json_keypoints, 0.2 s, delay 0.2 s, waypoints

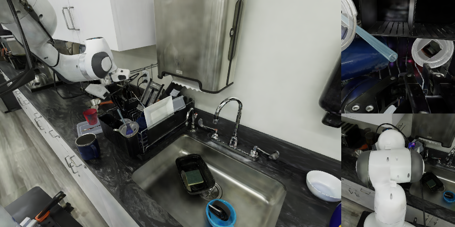R 565 130 183, 16 -7 -99, 16 99 -4, 20. Camera 71 -457 597, 73 46 -51, 52 -85 -2
{"arm": {"points": [546.6, 137.6, 300.8, 562.1, 110.0, 183.4, 568.5, 149.2, 181.7]}}

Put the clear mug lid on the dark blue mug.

{"arm": {"points": [557.6, 139.9, 284.1, 570.6, 112.7, 166.2, 578.1, 151.9, 164.7]}}
